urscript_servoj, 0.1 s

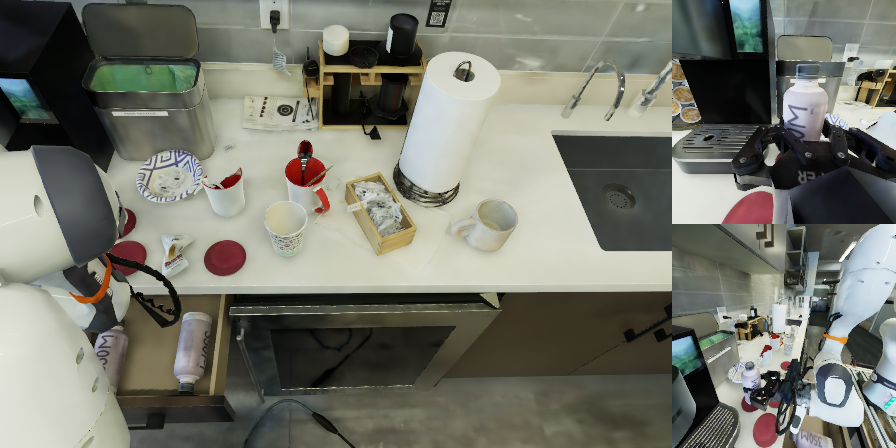R joints 11 24 26 -142 -146 101 -18, 564 259 303, 100 2 -7, 2 -100 0, 63. Camera 13 -203 1047, 56 -3 -82, 2 -100 5
servoj([0.1901, 0.4244, 0.4462, -2.4835, -2.5497, 1.7603, -0.3178])
rq_move(72)

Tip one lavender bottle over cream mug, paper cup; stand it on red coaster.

servoj([0.2016, 0.4411, 0.4358, -2.4727, -2.5555, 1.7536, -0.3130])
rq_move(187)
